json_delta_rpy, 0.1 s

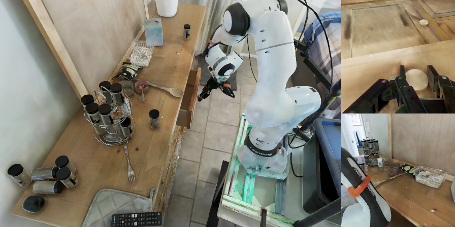R 342 -368 101, 44 28 -85, -15 96 24, 36. Camera 169 579 1074, 24 -60 -77, -93 -37 0

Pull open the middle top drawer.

{"arm": {"position": {"x": -13.5, "y": -2.3, "z": 0.2}, "rotation": {"roll": -0.4, "pitch": 1.3, "yaw": 0.3}, "grip": 0.01}}
